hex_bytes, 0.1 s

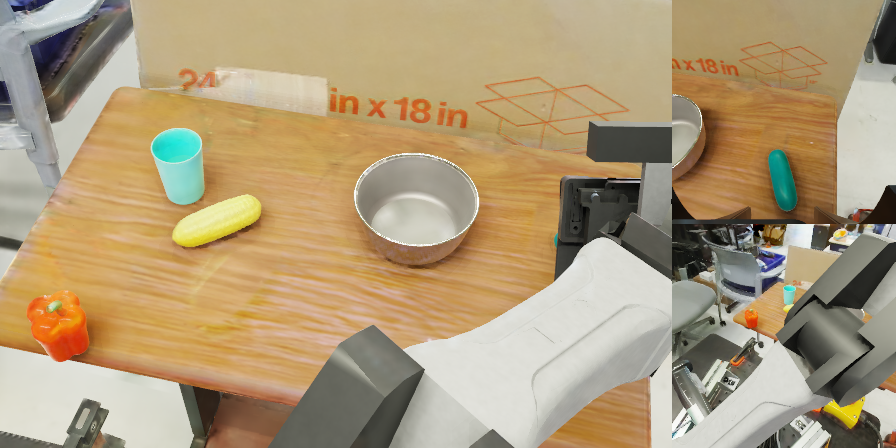R 228 579 437, 3 57 82, 100 -1 -3, 55. Camera 639, 0 77 64, 100 0 0

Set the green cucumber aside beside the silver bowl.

7FE8007FB800800800411
